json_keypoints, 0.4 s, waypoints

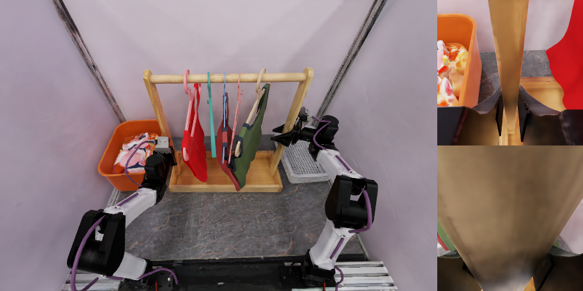R 488 -232 292, 33 94 3, 94 -33 4, 48. L 475 246 209, 100 -3 -8, -3 -100 -1, 16. Camera -64 17 848, 66 0 -75, -2 -100 -2
{"right": {"points": [448.4, -345.5, 289.0, 456.1, -221.1, 291.0, 519.9, -243.5, 293.8]}, "left": {"points": [355.5, 249.2, 217.8, 474.6, 227.7, 208.4, 475.6, 264.1, 208.6]}}

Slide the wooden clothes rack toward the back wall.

{"right": {"points": [456.7, -352.7, 262.5, 459.5, -223.1, 264.2, 549.4, -262.1, 261.9]}, "left": {"points": [357.3, 254.4, 227.7, 477.7, 220.7, 219.1, 476.3, 292.8, 219.3]}}
